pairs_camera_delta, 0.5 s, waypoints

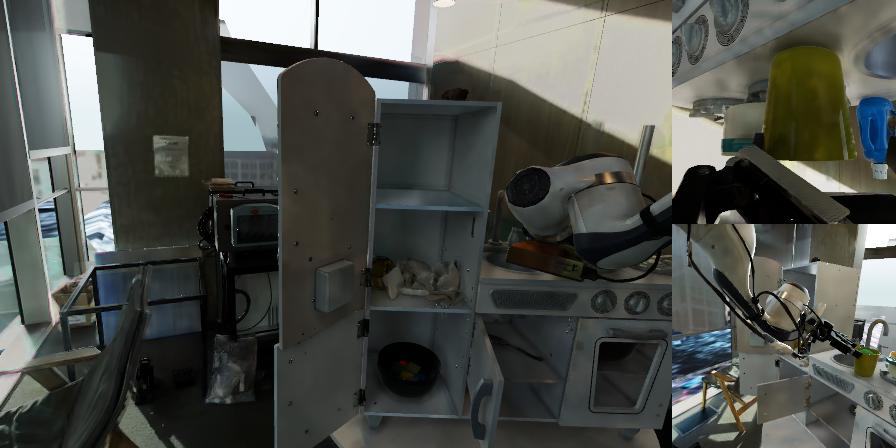R 529 48 821, 65 31 70, -67 -21 71, 89. Camera 293, 3 -97 -23

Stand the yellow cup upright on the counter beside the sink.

position x=-17 y=-3 z=-31 rotation rx=-1.3 ry=+1.6 rz=+0.4
